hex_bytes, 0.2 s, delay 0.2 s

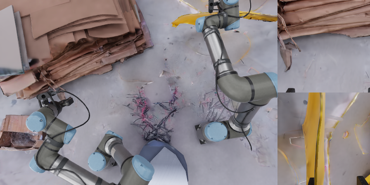R 418 1061 821, 12 87 48, -3 -48 88, 55. L -532 959 207, -13 86 49, 97 1 25, 88. Camera 1387, -10 96 24, 99 10 0

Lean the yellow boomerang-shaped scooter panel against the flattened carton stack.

7278047D47A28BC83D5EF800800800800800800000
